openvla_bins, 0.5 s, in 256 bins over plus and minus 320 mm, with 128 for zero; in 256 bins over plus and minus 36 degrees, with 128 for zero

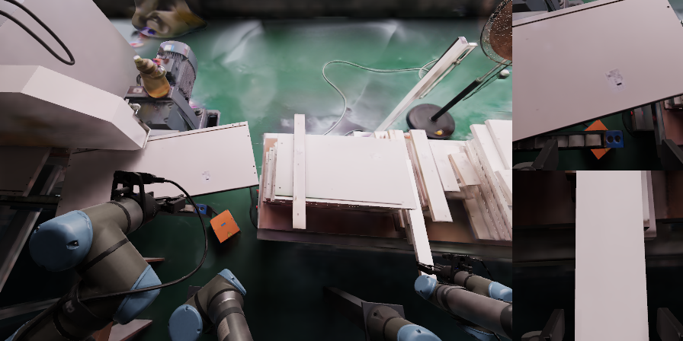R 793 437 909, 7 11 99, 99 8 -8, 80. L -265 77 587, 6 -10 99, 99 9 -5, 88. Camera 1150, -4 -40 -92

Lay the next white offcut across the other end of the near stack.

133 85 147 156 130 125 233 128 128 128 128 128 128 255
